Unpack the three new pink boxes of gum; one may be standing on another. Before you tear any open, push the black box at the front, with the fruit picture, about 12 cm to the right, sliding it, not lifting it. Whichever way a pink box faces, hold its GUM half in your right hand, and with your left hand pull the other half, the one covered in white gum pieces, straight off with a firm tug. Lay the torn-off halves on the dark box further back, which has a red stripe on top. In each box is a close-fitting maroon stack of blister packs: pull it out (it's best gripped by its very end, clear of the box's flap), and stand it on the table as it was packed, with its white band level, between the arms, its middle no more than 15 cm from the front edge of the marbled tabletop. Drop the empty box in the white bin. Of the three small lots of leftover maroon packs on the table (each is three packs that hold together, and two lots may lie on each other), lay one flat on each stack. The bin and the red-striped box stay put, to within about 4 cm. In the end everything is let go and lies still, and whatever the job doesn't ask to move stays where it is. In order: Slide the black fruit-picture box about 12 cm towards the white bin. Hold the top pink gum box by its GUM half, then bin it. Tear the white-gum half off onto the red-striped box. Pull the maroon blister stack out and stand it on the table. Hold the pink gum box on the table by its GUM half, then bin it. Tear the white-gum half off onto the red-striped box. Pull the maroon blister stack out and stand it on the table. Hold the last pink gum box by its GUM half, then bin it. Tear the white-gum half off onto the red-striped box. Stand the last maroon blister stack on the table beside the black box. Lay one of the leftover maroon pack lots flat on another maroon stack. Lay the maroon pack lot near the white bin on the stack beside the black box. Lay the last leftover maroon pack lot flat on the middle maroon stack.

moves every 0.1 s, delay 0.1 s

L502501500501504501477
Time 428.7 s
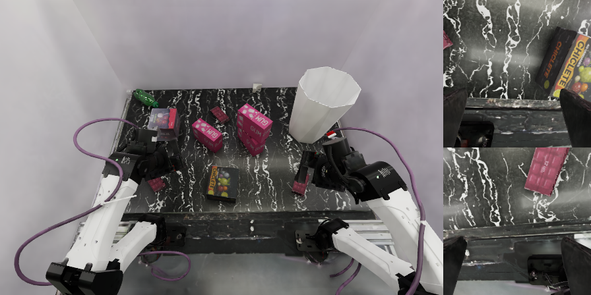C559 R570665317494586551597517483092 L450668329513585551594473520093

L504503500502508502477
L507505500503515503484
L511506501506521504500
L514504503508525504500
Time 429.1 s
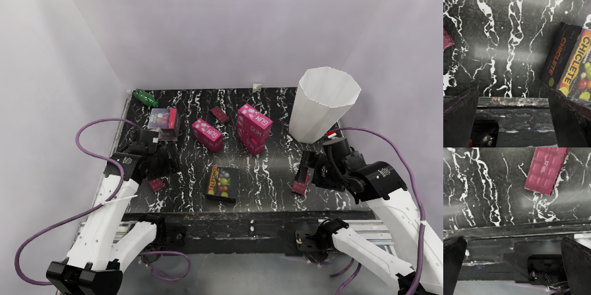C559 R570665317494586551597517483092 L451670328515586549596476513070

L516503504511528503500
L517502505512530502500
L518502505513531502500
L519501506513532501500
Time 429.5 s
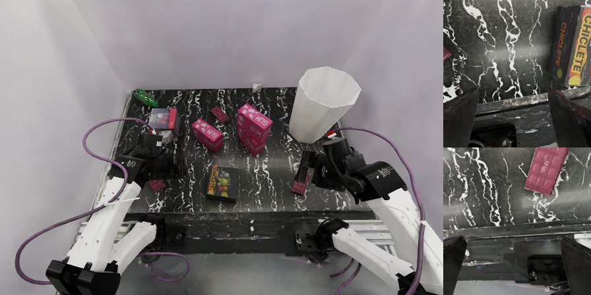C559 R570665317494586551597517483092 L454673327524584548597480488070

L520501506513532500500
L519500506514532499500
L520501506514532499500
L520500505514532498500
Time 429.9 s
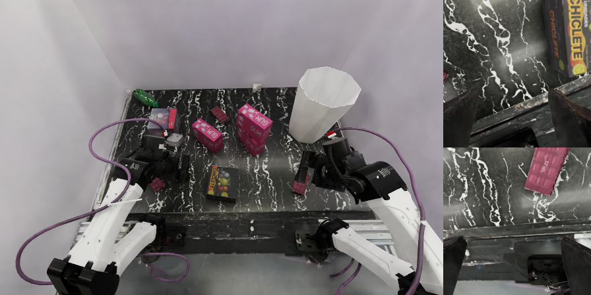C559 R570665317494586551597517483092 L457676327536582545590482460070

L520499506514532497500
L521500505514532496500
L521501505514533496500
L521502504513533495500
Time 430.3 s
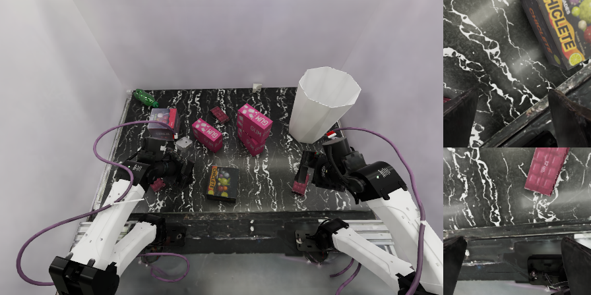C559 R570665317494586551597517483092 L462678327549577540575486436070

L520502504513532494500
L520501504513532493500
L520501503513532493500
L520501503512533492500
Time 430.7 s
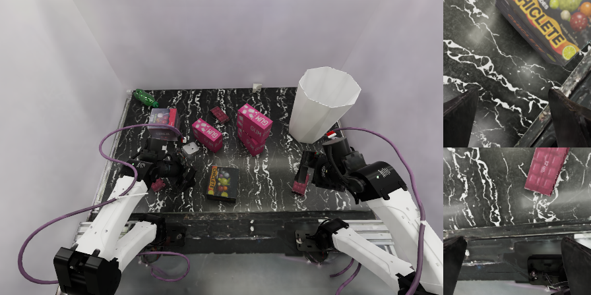C559 R570665317494586551597517483092 L465681327561573530555489417070

L520501502512533491500
L520501501511532490500
L519499500511530490500
L517496499509524490500
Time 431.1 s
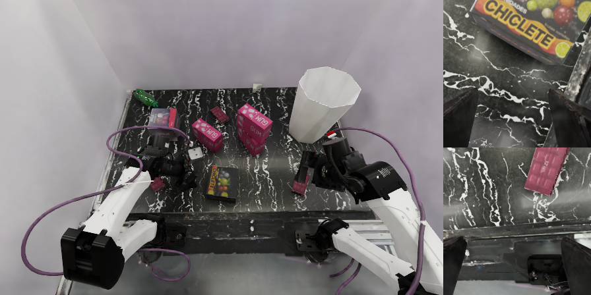C559 R570665317494586551597517483092 L469684328571569516529492405070

L515495498508522490500
L515493498507521490500
L514493498506520490500
L514491499506519490500
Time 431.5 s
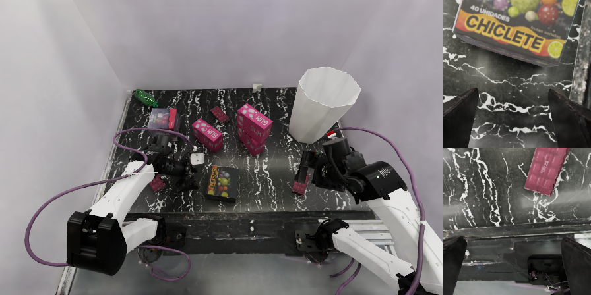C559 R570665317494586551597517483092 L472687327576565505511494401070

L513489500506518490500
L511488500505513491500
L509487500503508492500
L507487500502505493500
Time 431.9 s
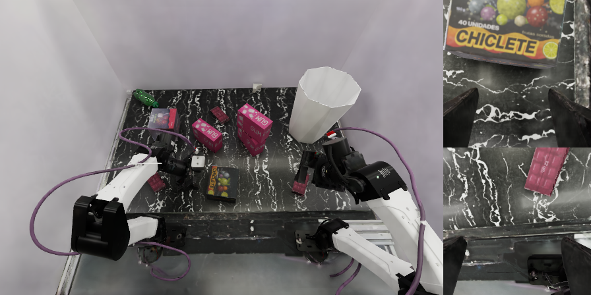C559 R570665317494586551597517483092 L474687327578563497498498400070

L507487500501503494500
L507487501501502494500
L506488501501502494500
L506489501500502495500
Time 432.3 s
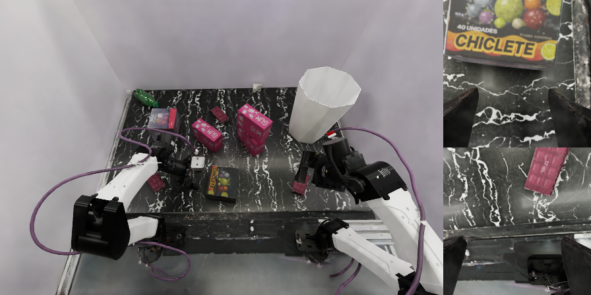C559 R570665317494586551597517483092 L474686327579561496496499400070

L504493500500501496500
L502497499
hold
hold
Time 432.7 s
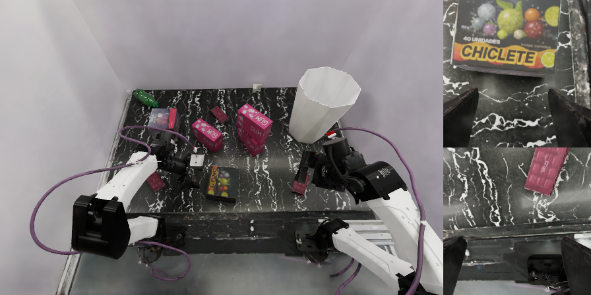C559 R570665317494586551597517483092 L476684327582558496495499400070

L499501499
L499502499
L499502499
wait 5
L500513500
L500524501
L501537502
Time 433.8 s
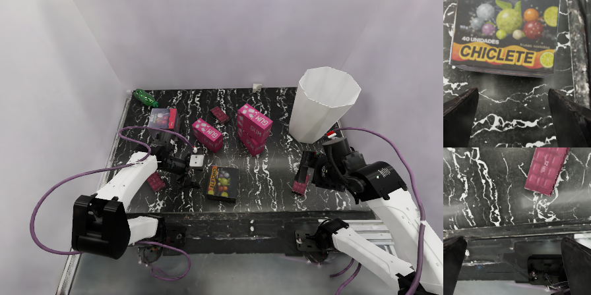C559 R570665317494586551597517483092 L475686326582558495495498400070

L502543506
L503533509
L506528511504500500500
L509524513505500500500
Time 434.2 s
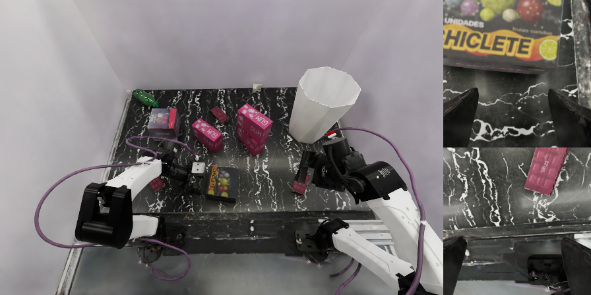C559 R570665317494586551597517483092 L475698326581558494495496400070

L517520510503499501500
L524514507
L530505508
L531502510502497501500
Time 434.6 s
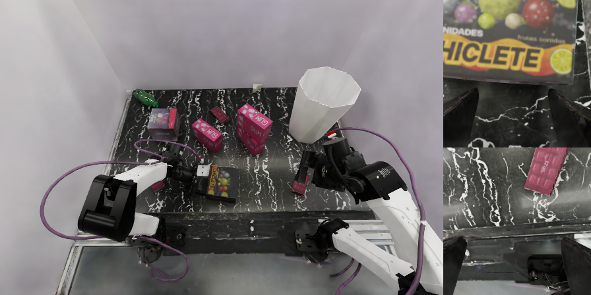C559 R570665317494586551597517483092 L481702326582557493492498400070

L533502509502496501500
L535503509501496501500
L538503509501495502500
L540502511501495501500
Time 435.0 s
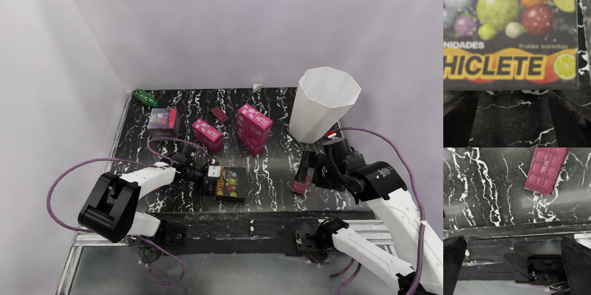C559 R570665317494586551597517483092 L490702325581558492491498400070

L530499512502494501500
L529497515503494500500
L528494518504494499500
L530493517504495499500
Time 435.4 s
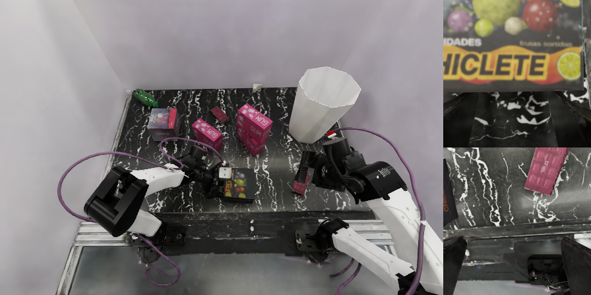C559 R570665317494586551597517483092 L498705324580560491492495400070

L527492517505496499500
L524490517505496498500
L522491516505496498500
L521491516505496498500
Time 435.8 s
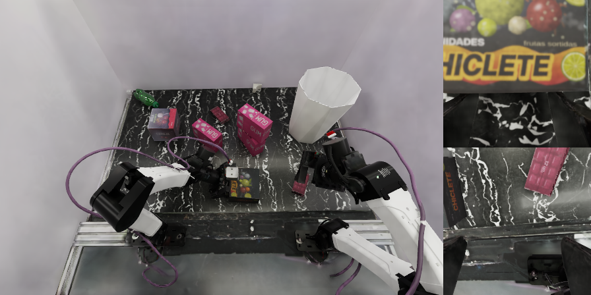C559 R570665317494586551597517483092 L503705324579560492493495400070

L521492515505497498500
L521491515505497498500
L521491515505497498500
L520491514505497498500
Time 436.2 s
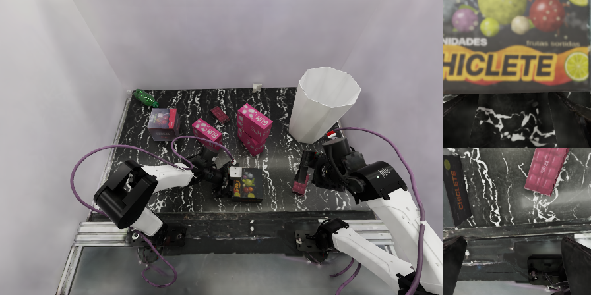C559 R570665317494586551597517483092 L506705325579561492494494400070

L517491514505497498500
L515491514505497497500
L513491514505497497500
L512491514506498497500
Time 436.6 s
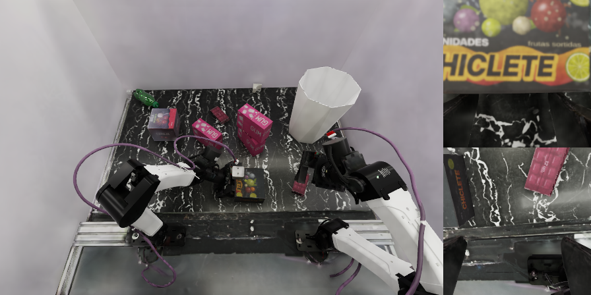C559 R570665317494586551597517483092 L508705325579561492494494400070

L512492513506498498500
L512492513505498498500
L511492512505498498500
L507494509503498498500
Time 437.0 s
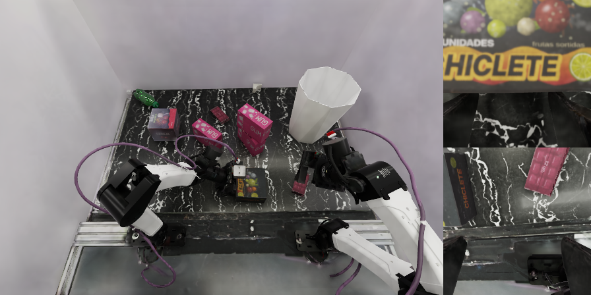C559 R570665317494586551597517483092 L510704327580560494495498400070

L503497505
hold
hold
hold
